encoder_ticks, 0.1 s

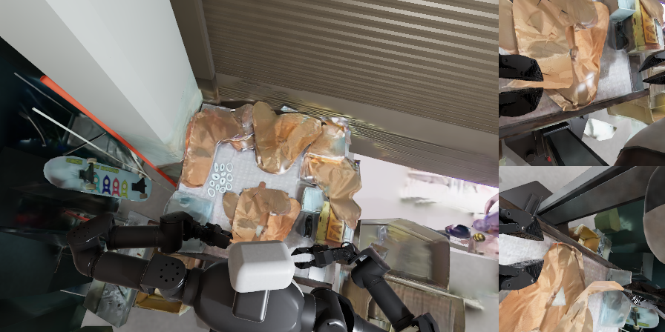R joints 56 -73 -17 -129 -13 -12 62, 130 -179 142, -28 71 -65, 93 36 0, 29. L joints -69 91 -104 -162 24 41 -29, 150 115 161, -5 -54 -84, -98 17 -5, 8. Camera 145 32 1368, 29 6 -96, 20 -98 0
2681,1220,1857,581,1899,1914,2756,29,1259,3083,860,204,2323,2510,1713,8

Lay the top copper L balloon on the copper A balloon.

2681,1220,1857,581,1899,1914,2756,30,1284,3086,835,208,2297,2492,1732,0
